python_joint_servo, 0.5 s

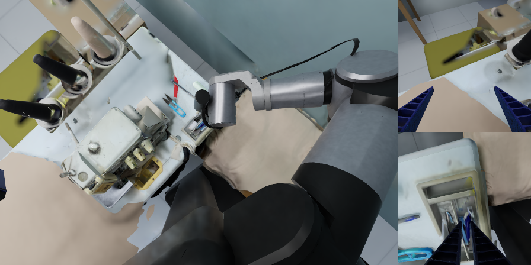R joints -21 -74 54 -119 -53 59 53, 206 -295 10, 1 0 -100, -100 -1 -1, 17. L joints -3 29 24 -126 46 74 103, 437 331 230, 78 -19 -60, -26 -97 -3, 103. Camera 169 -201 727, 2 -4 -100, -60 -80 2
right.servo_j([-0.367, -1.298, 0.946, -2.072, -0.923, 1.035, 0.922])
right.gripper.move(0.017)
left.servo_j([-0.051, 0.514, 0.420, -2.191, 0.808, 1.298, 1.791])
left.gripper.move(0.103)

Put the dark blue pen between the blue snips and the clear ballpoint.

right.servo_j([-0.362, -1.293, 0.948, -2.067, -0.915, 1.030, 0.928])
right.gripper.move(0.000)
